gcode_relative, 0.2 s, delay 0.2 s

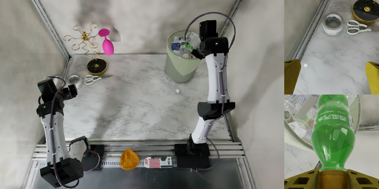R 437 -326 379, 65 -25 -72, 48 -59 64, 28. L 273 403 251, 74 23 -63, 30 -96 0, 81. Camera -166 -6 965, 50 -1 -87, -1 -100 1

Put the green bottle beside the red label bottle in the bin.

T1 G91 G1 X0.4 Y-0.4 Z0.4 A0.0 B0.0 C0.0 S21.4
T2 G91 G1 X0.0 Y0.0 Z0.0 A0.0 B0.0 C0.0 S82.1
